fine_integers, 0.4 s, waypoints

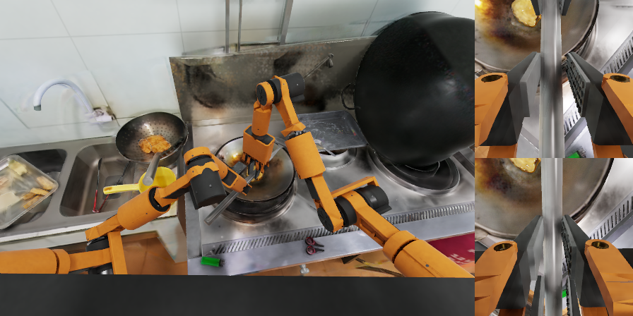R 490 -77 232, 4 -2 -100, -63 -78 -1, 17. L 436 -35 235, 35 -30 -89, -64 -77 1, 24. Base. Camera 59 0 858, 62 -3 -79, 0 -100 4
49031,-7679,23163,29565,-10402,687,1672,43601,-3503,23550,27251,-9781,6645,2441,0,0,0

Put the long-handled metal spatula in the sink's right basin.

49045,-7744,23122,29523,-10446,713,0,43785,-3425,23459,27227,-9856,6702,0,-10,-2,4
